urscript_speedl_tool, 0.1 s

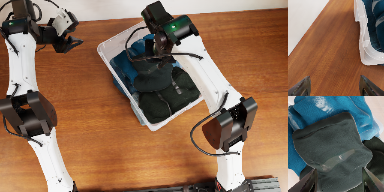R 49 699 406, -9 95 29, 100 7 5, 48. L -244 728 507, 61 65 44, 53 7 -84, 56. Camera 903, 0 94 35, 100 0 0

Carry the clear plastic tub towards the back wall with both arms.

speedl(in_tool([-0.080, 0.058, -0.033, -0.34, 0.11, 0.53]), a=5) # right
rq_move(107) # right
speedl(in_tool([0.000, 0.000, 0.000, 0.00, 0.00, 0.00]), a=5) # left
rq_move(107) # left
